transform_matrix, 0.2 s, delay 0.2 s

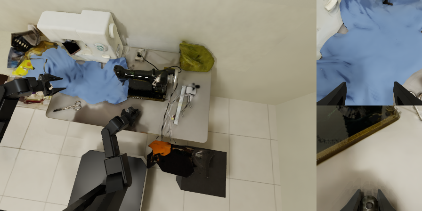R 513 -217 8, 67 -53 -52, -61 -79 0, 19. L 573 200 163, 50 -56 -66, -85 -48 -23, 54. Camera 328 -378 891, 27 4 -96, 15 -99 0
right matrix: 0.410 -0.614 0.674 0.513 -0.318 -0.789 -0.525 -0.217 0.855 0.001 -0.519 0.008; gripper: 0.019
left matrix: 0.187 -0.846 0.500 0.573 -0.674 -0.481 -0.561 0.200 0.715 -0.232 -0.660 0.163; gripper: 0.054

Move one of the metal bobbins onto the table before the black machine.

right matrix: 0.402 -0.613 0.680 0.515 -0.318 -0.790 -0.524 -0.218 0.859 -0.006 -0.513 0.009; gripper: 0.038
left matrix: 0.139 -0.797 0.587 0.610 -0.705 -0.496 -0.507 0.166 0.696 -0.343 -0.631 0.161; gripper: 0.067
